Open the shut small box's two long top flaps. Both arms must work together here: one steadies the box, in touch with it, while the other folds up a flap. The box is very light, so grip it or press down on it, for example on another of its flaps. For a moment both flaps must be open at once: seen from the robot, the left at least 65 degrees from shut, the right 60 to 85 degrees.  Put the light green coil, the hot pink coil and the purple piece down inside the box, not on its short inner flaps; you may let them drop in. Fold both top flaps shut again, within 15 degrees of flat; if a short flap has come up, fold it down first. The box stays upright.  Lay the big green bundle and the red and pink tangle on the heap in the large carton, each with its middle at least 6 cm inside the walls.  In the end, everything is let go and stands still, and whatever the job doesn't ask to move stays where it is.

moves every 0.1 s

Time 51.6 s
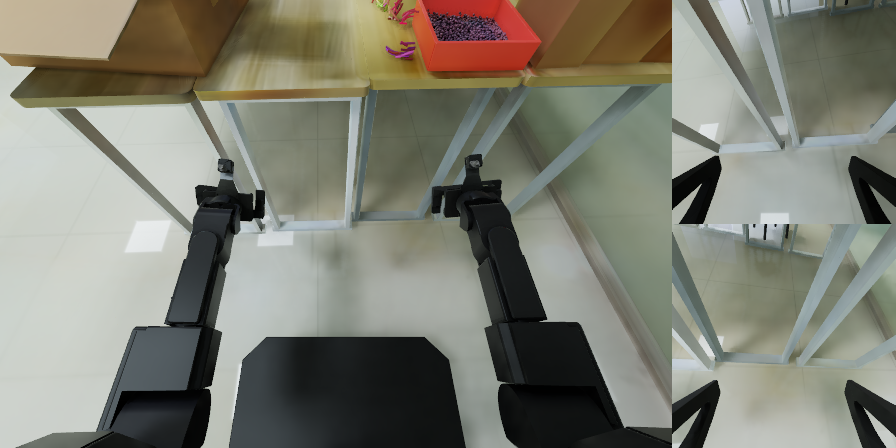C560 R572631349509553584598482501099e579607232 L435633346489555583599517502099e430607229

L501496500e499499500
R498500500 L504486501502498499500e498499501
R498501500 L507472501504496498500e496498502
L516457500506496496500e494498504
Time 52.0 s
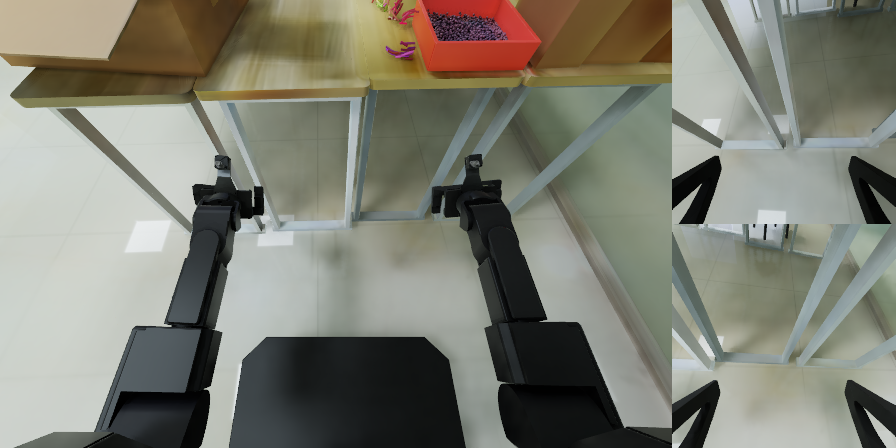C560 R572631349509553584598482501100e579607232 L435629346485555582599514509099e429607230

R498500500 L523447497508496493500e492497505
R498500500 L529443491508496490500e491496505
L535443484506497487500e490496506
L541445477505499483500e490496506
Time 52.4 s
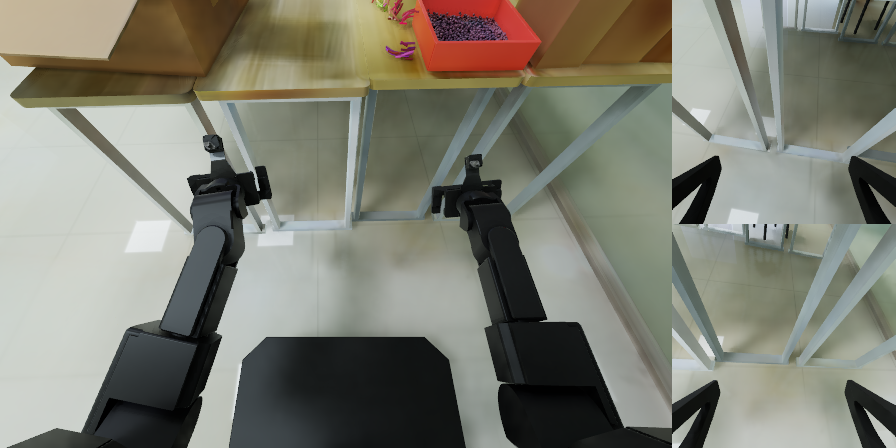C560 R572631349509553584598482501100e579607232 L443611341485553583598497520099e426606232

L544449471503501481500e491496505
L545455464501503479500e491496505
L545462460499505478500e491496505
L543468458497506479500e492496504
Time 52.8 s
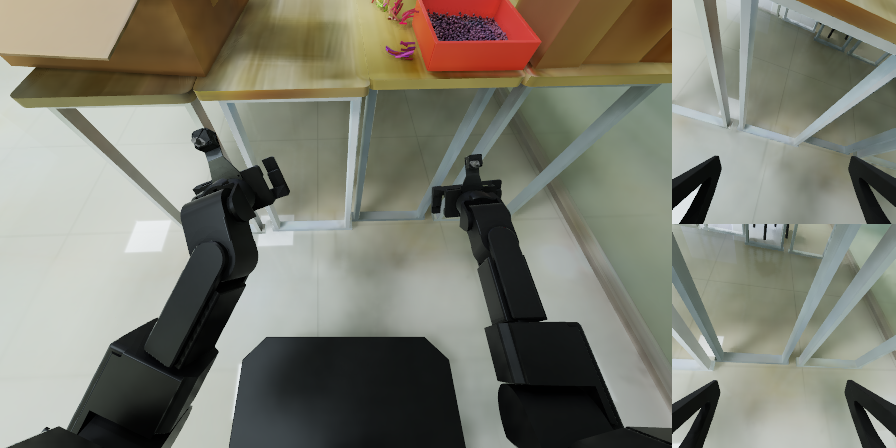C560 R572631349509553584598482501100e579607232 L459598327501559581593469522099e423604233

L539474459496507480500e493497504
L534479463496508483500e494497503
L524484470497507488500e495497502
L516489480498505493500e497498501
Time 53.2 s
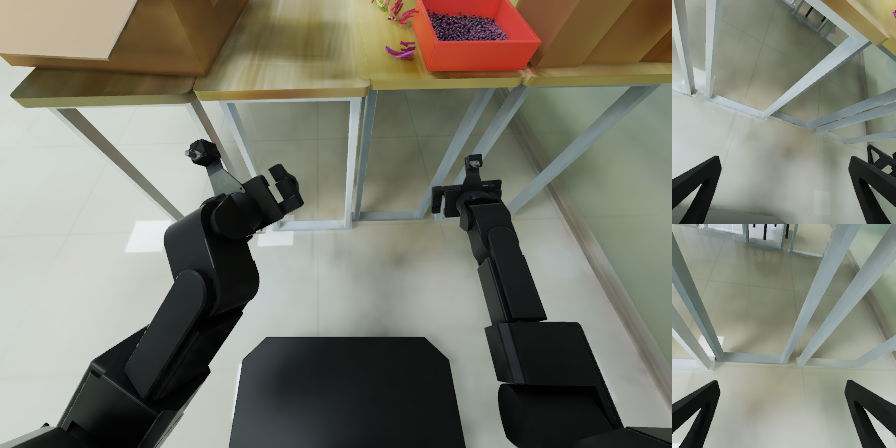C560 R572631349509553584598482501100e579607232 L469593315518562576586452518099e421603235

L509494489499503497500e499499501
L504496496
L502496498
L502496498
L502496498
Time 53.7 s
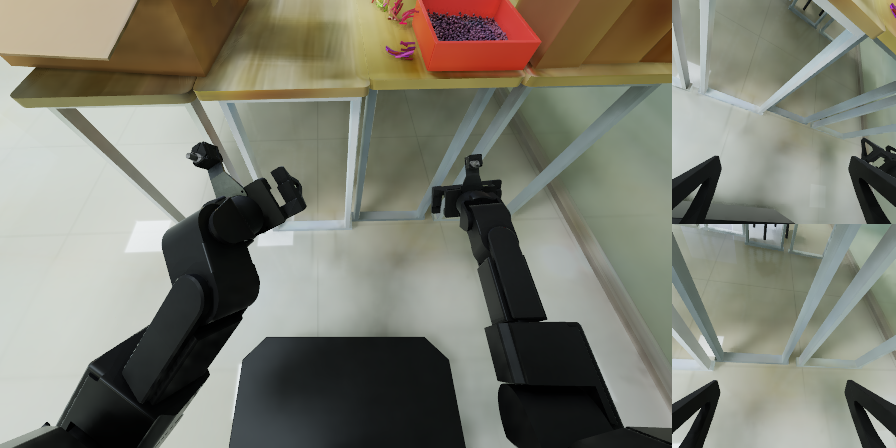C560 R572631349509553584598482501100e579607232 L471592313520563575585451518099e421603235

L502496498
L501497498
hold
hold
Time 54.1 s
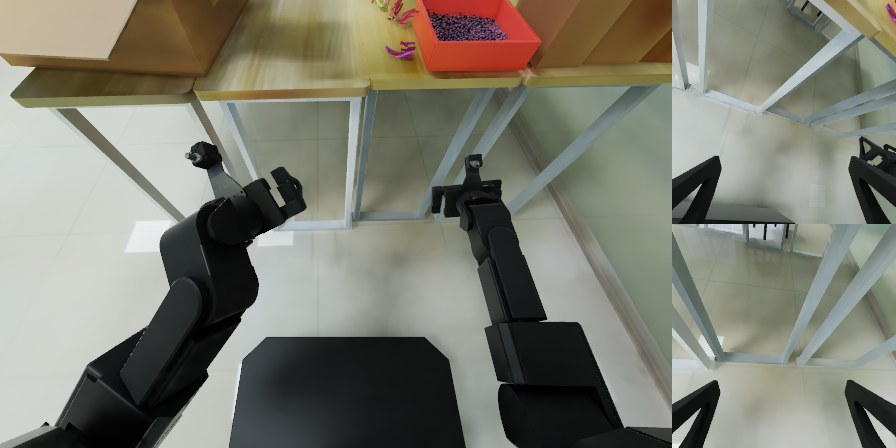C560 R572631349509553584598482501100e579607232 L471592313521562576585450517099e420603235

R498497499e501500499
R493489496501500499500e503499497
R485476491e507498494
R473463484503498499500e510497491
R467457474504497500500e515496487
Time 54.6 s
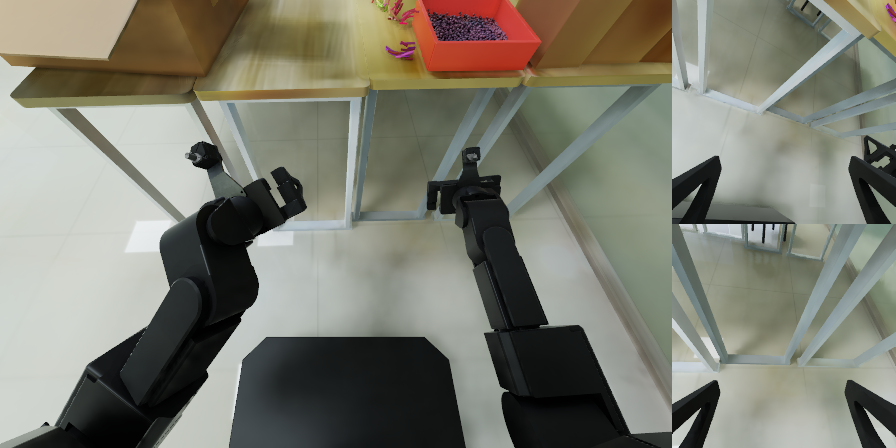C560 R566622346511553584598483499100e580606230 L471592313521562576585450517099e420603235

R459454464504496503500e517495485
R450452455503494506500e517495485
R447453446501493510500e516495485
R447455438499492513500e516494485
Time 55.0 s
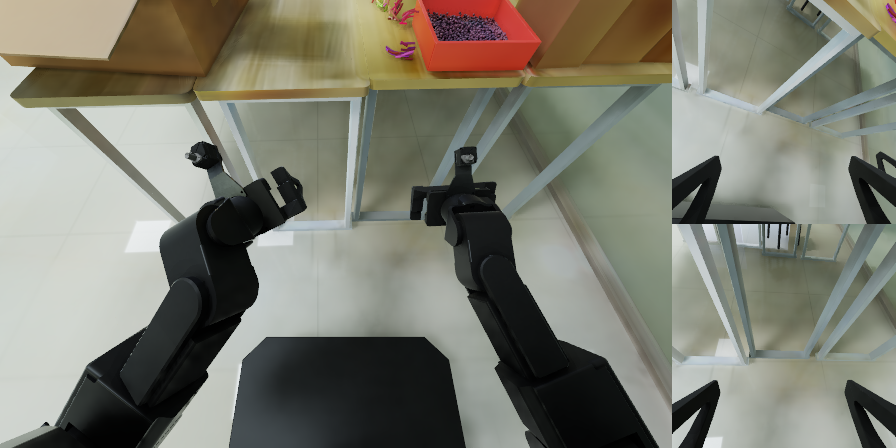C560 R548607328502554584600494502100e586605225 L471592313521562576585450517099e420603235

R451459433496491515500e516494486
R456464431495490517500e515494486
R464468435494490517500e513494487
R473475441492490514500e512495488
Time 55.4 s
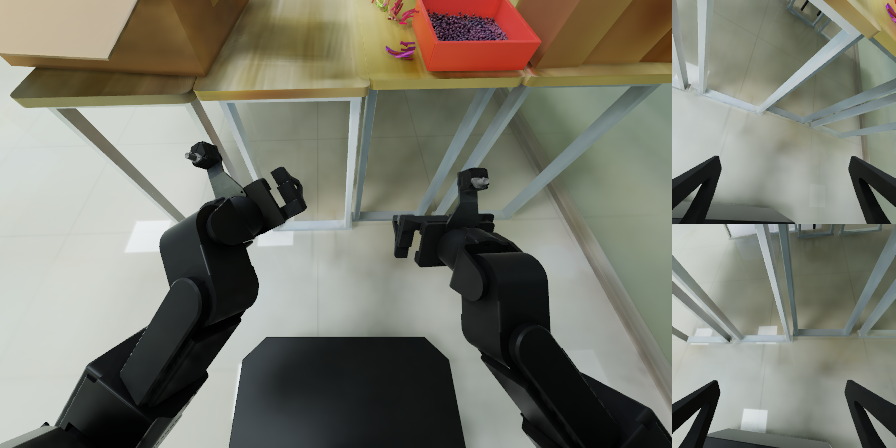C560 R533596303481561577598516512100e590603221 L471592313521562576585450517099e420603235

R482479454494492511500e509495491
R490486471497495508500e507497494
R496494485498497503500e505498496
R500499493
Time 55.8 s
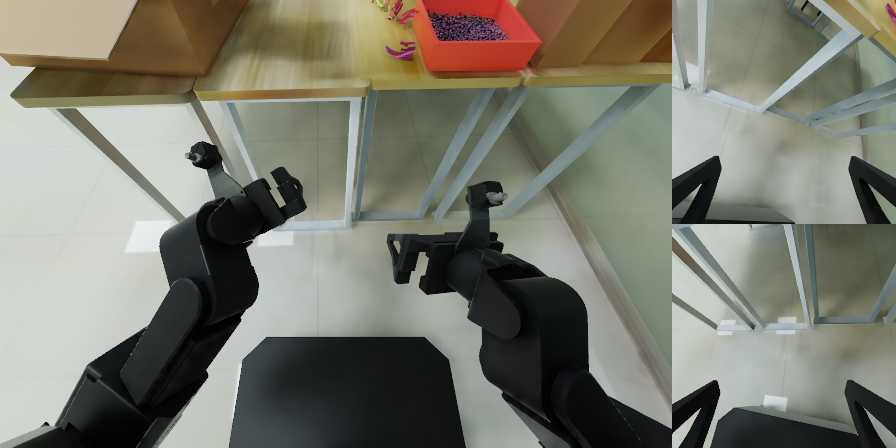C560 R529591294471562573595526516100e592602220 L471592313521562576585450517099e420603235

R501499497
R501499497
R501499497
R501499497
R501500497
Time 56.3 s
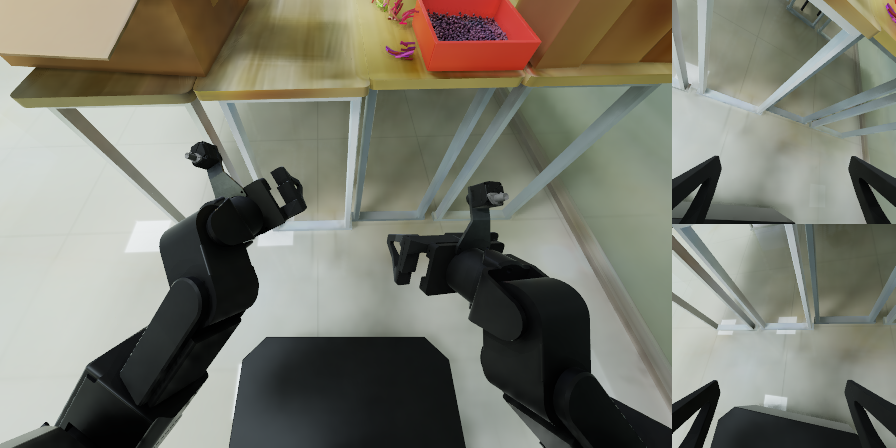C560 R529591293471562573595526516100e592602220 L471592313521562576585450517099e420603235

R501500498
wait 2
R500493500e500493499 L500493500e501493499
R500486500e500486499 L500486500e501486499
R500480500e500479499 L500479500e501479499
